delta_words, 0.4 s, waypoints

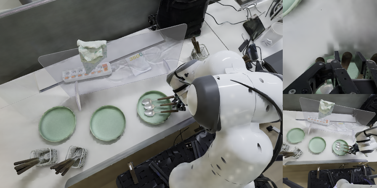R 195 993 347, -30 95 -2, 5 0 -100, 34. Camera 1039, 0 92 38, 100 0 0

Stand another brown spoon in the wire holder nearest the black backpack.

R left 1 up 1 tipaway 0 open 1
